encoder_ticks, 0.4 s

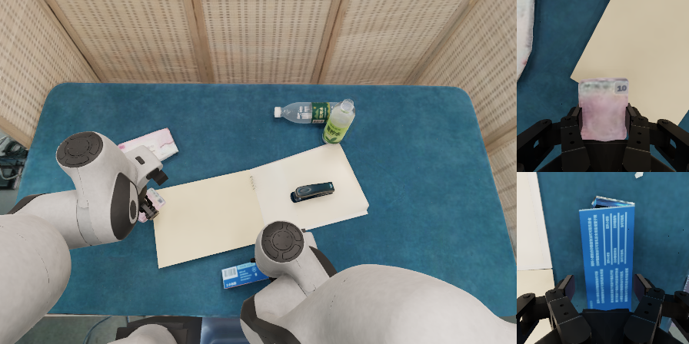R joints 10 -1 36 -171 9 169 68, 219 -39 41, -4 0 -100, -97 -24 4, 68. L joints 26 -12 -23 -164 -9 153 10, 351 282 111, 0 1 -100, -69 -72 0, 45. Camera 153 6 883, 36 -1 -93, 3 -100 2
2159,2040,2456,101,2152,3969,2817,68,2349,1914,1781,177,1941,3789,2162,45

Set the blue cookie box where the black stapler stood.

2156,1712,2358,134,2284,3637,2577,68,2190,1875,1682,177,1859,3758,2105,5
